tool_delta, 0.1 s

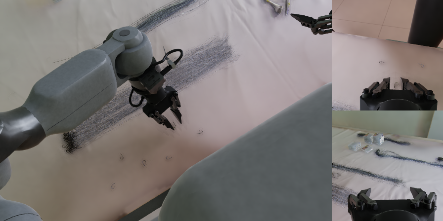R 307 865 401, -65 58 50, 60 -1 80, 89. L 25 1062 150, 39 82 -42, -74 0 -68, 25. Camera 1091, 0 98 17, 100 0 0

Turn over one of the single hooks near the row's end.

L509494503511509487501
